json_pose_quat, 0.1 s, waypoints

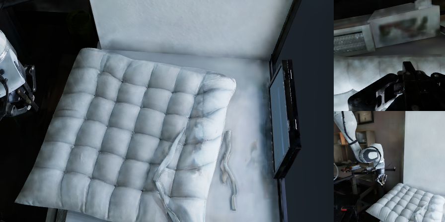R 405 236 123, 9 -6 -99, 62 78 1, 0. Camera 489 -296 920, 21 43 -88, 90 -43 0
{"arm": {"position": [0.405, 0.236, 0.123], "rotation": [0.055, 0.329, 0.943, -0.014], "gripper": 0.000}}

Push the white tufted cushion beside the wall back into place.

{"arm": {"position": [0.391, 0.232, 0.124], "rotation": [0.056, 0.335, 0.940, -0.019]}}
